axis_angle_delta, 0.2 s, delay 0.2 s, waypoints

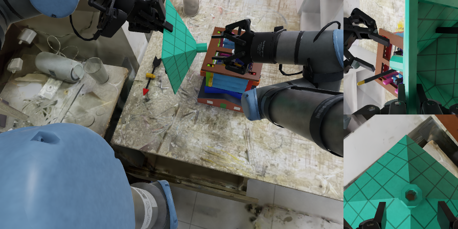R 525 50 360, 22 90 -38, -66 -15 -74, 53. L 514 182 429, 15 -66 -73, -10 73 -68, 12. Camera 91 7 885, 36 21 -91, 23 -96 -13

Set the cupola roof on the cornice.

right position: 0.3 1.4 -0.7; rotation: -0.51 0.71 -0.49 0.1; gripper: 5.2
left position: 0.1 0.0 0.1; rotation: 0.27 0.00 0.96 0.6; gripper: 0.0
